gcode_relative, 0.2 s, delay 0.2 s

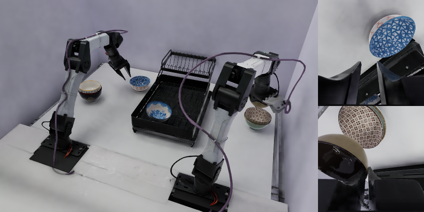R 409 -425 174, 27 -16 -95, -76 56 -32, 5. L 494 248 109, 27 -21 -94, 73 -59 34, 30. Camera -584 -359 820, 75 29 -60, 36 -93 0

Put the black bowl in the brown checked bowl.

T1 G91 G1 X0.3 Y0.4 Z0.9 A-0.1 B-0.1 C0.4 S0.0
T2 G91 G1 X0.0 Y-0.3 Z0.0 A0.0 B0.0 C0.0 S30.5
